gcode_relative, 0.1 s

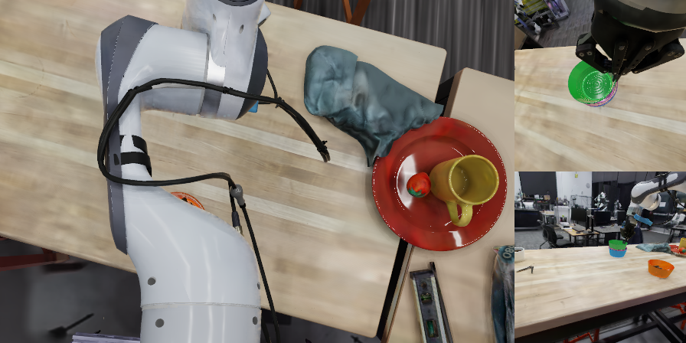R 675 -17 84, 0 25 -97, -3 -97 -25, 2. Camera 455 -133 823, 5 0 -100, 5 -100 0

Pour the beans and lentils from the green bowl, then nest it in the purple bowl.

G91 G1 X0.0 Y-0.3 Z-0.8 A0.0 B0.0 C0.0 S32.4
